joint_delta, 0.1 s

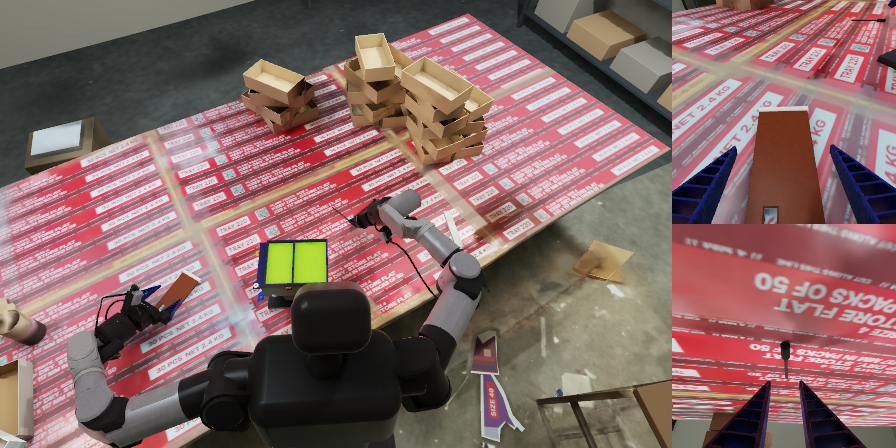R joints -77 -55 55 -73 94 -56 -96, 591 -128 56, 42 36 -83, -65 76 0, 30. L joints 28 78 14 -71 -13 -61 15, 348 505 48, 77 -52 -36, -56 -83 0, 91. Camera -200 -37 1220, 55 -1 -83, -6 -100 -3

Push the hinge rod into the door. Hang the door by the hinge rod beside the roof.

R503510502513502508493499 L481494482506496504504501
